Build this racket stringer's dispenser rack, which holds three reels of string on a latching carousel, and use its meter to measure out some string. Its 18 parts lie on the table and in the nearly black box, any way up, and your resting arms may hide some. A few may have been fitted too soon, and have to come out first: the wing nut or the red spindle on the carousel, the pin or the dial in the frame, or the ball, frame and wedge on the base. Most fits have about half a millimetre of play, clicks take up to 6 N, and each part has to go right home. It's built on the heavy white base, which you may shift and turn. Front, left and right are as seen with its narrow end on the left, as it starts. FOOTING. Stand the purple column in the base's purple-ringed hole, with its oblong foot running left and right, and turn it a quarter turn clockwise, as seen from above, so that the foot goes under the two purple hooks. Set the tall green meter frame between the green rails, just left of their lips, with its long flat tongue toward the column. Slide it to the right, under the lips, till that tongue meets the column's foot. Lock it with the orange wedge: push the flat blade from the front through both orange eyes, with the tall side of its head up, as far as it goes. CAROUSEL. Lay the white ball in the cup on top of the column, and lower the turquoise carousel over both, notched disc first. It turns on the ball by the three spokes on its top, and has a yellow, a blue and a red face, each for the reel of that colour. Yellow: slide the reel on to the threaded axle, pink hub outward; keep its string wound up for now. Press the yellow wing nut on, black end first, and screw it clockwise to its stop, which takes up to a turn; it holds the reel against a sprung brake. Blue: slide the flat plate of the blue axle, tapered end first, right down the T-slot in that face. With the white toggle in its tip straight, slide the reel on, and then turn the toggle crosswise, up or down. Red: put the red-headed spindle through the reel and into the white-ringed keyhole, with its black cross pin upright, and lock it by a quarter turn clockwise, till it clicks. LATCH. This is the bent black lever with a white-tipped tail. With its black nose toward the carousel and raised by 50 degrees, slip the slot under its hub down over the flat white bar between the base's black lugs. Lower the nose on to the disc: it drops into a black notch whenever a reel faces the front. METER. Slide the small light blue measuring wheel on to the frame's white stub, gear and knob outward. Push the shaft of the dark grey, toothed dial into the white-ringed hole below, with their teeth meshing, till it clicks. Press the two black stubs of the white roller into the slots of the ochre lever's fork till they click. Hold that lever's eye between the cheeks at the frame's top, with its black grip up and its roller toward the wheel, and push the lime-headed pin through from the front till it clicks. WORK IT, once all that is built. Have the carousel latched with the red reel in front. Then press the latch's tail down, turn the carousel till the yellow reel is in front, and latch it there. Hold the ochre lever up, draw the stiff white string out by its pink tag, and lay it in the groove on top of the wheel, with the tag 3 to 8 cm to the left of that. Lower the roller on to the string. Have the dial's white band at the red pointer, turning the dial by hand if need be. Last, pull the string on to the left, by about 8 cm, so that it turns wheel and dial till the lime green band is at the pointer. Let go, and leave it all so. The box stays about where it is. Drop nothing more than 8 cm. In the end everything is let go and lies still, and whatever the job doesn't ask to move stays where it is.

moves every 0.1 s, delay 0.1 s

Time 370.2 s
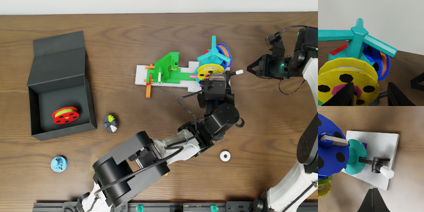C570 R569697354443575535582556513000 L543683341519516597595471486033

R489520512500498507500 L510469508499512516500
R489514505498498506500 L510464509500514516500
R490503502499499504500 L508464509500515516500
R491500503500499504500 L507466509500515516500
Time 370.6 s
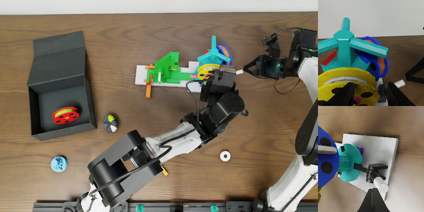C570 R568703357440572535579559513000 L545683343523527593597492479033

R491500502500498503500 L503465510499515516500
R491500502500498503500 L499462511499515515500
R493501502500498503500 L494458514500515513500
R496501502 L489455516501514512500
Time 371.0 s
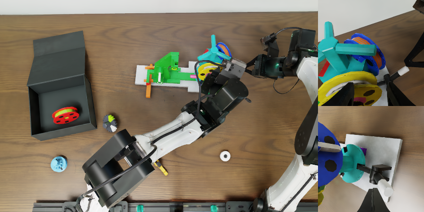C570 R567703357438571534578561514000 L546681345528543586591515462032

R499500502 L487458511500516513500
R500498502 L490460505499518513500
R500498502 L489462502498519512500
L487462501498520511500
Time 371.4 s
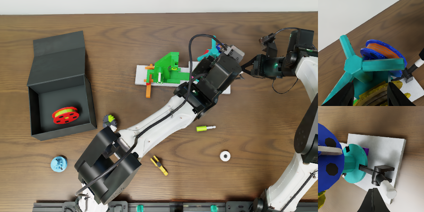C570 R566703357437570534577562514000 L540677350528555578581530450032

L484462499498520510500
L483462497497521509500
L482463494497522508500
L482464492497523507500
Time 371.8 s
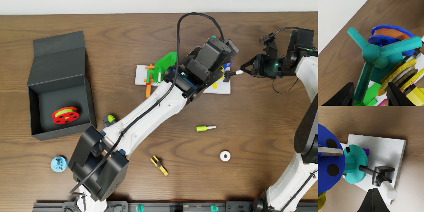C570 R566703357437570534577562514000 L532675350530569566565536433032

L483473492497524505500
L486480494497523503500
L492484494498519501500
L502487498501513498500
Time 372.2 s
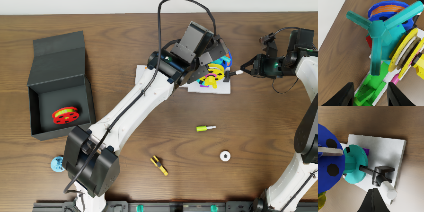C570 R566703357437570534577562514000 L525673350533577555549536420032

L508491500502509496500
L509496501501505496500
L508499503501503496500
L507502504500502497500
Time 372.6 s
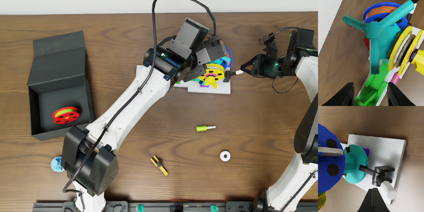C570 R566703357437570534577562514000 L525672350537577551540536416032

L506505504500502497500
L506505505500502497500
L506504504500502497500
L504504502
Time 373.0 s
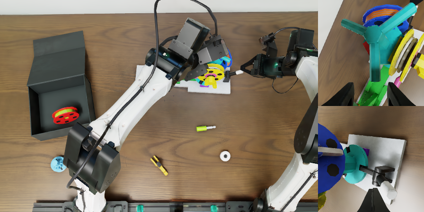C570 R566703357437570534577562514000 L526674351538577551540536416032

L503502502
L502499501
L502498501
L502498501
L502498501
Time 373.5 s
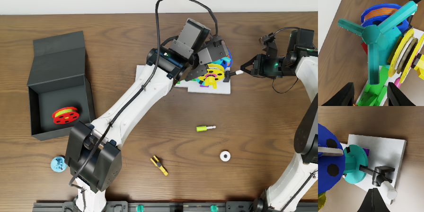C570 R566703357437570534577562514000 L527675351539577551539536415032

L502499501
hold
hold
hold
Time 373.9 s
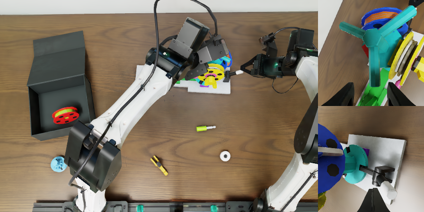C570 R566703357437570534577562514000 L527675352540576550539535415032

hold
hold
R500503500499500499500 L504506502499499499500
R500506499499499498500 L509511504499498499500
R500506499 L508511502
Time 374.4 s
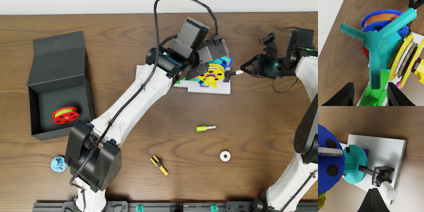C570 R566703357437570534577562514000 L528675352541576551539535415032

R503507499 L508512502498498499500
R506508499 L508508503499497499500
R507509499 L508508503499497499500
R506506499 L506506502
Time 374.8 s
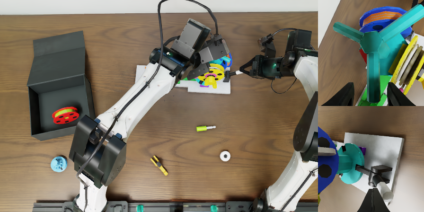C570 R566705357438571532577562513000 L529679354541576550541534415032

R506506499 L505500502
R507507499 L504495501
R507508498 L504494501
R507509497 L504495501501499499483
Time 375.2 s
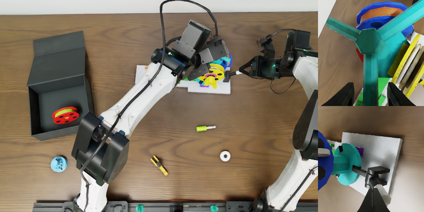C570 R566707358438571532578561515000 L529682354540577549542532415032

R508510496 L504494501501499499483
R508511495 L503495500501499500492
R507510494 L502497499
R505508493 L502499499
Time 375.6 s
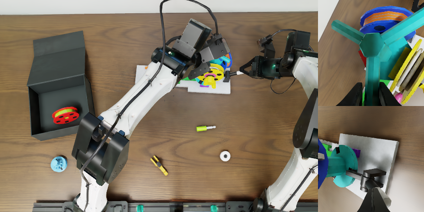C570 R567708359438571533578561516000 L530681355541577550543532416016

R505507493 L502500498
R505507493
R505507493
R504506493
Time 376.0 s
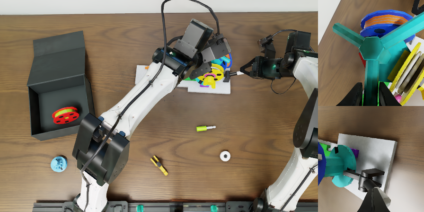C570 R567709359438571533578561516000 L531680355541576550543533416016

R501505495
R499503497
R499501498
hold
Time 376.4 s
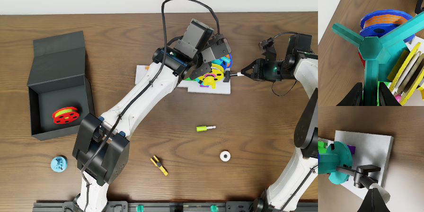C570 R568710357438571532578561515000 L531680355540576550543533416016

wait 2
L491502500499497499500
L482505500497494499500
L489505494494491496500
L500503486493489493500
L503498486492485489500
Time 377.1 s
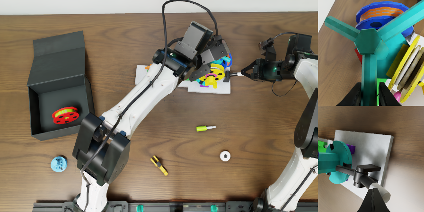C570 R568710357438571532578561515000 L530682354539578549545530416016

L501496488491481487500
L502492489491480486500
L501488491491478485500
L501487492491478484500
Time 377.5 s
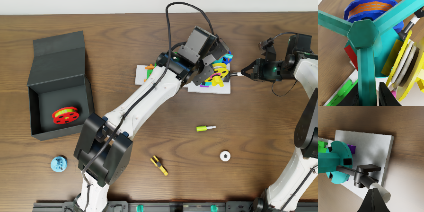C570 R568710357438571532578561515000 L531685351538579548563516424016

L501487492491478484500
L501487491491478484500
L501487491491478484500
L505484496492478483500
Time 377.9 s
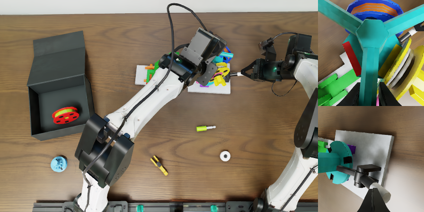C570 R568710357438571532578561515000 L533685350538579547579499438016

L508482500493477483500
R496487506503500499500 L508481501493478483500
R492473511507498498500 L508481502494479484500
R492469513508498498500 L505486501495483487500
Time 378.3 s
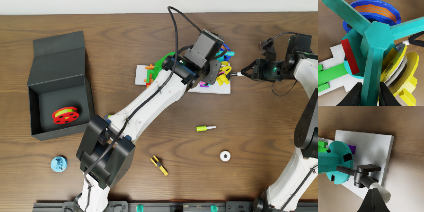C570 R568710357438571532578561515000 L535684349539579548589482457016

R493466513508498498500 L505489501494483487500
R493463513508499498500 L506490500493482487500
R494461512508500498500 L508490501492480486500
R494460512508500498500 L509492500491479485500
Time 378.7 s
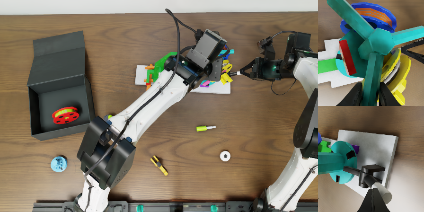C570 R567709357437571531577561515000 L537682349540577549592469475016

R495459512508500498500 L508496500490479485500
R494460511508500498500 L507499501489478486500
R494457512509500498500 L508499502489478486500
R494453513510500498500 L508499502489478486500
